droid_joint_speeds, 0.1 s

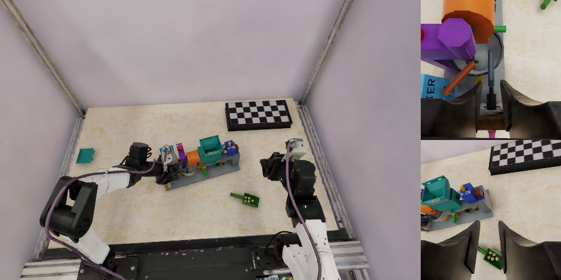R joints -3 37 32 -11 -13 14, 282 -271 225, 93 19 -30, 10 -95 -30, 32. L joints -20 99 49 5 46 36, 329 71 76, 20 -85 -49, -97 -23 1, 32. Camera -131 -43 983, 56 -3 -83, -6 -100 0

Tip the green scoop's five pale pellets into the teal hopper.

[0.00, 0.00, 0.00, 0.00, 0.00, 0.00, 0.64, 0.02, -0.15, 0.00, -0.16, -0.01, 0.02, 0.64]
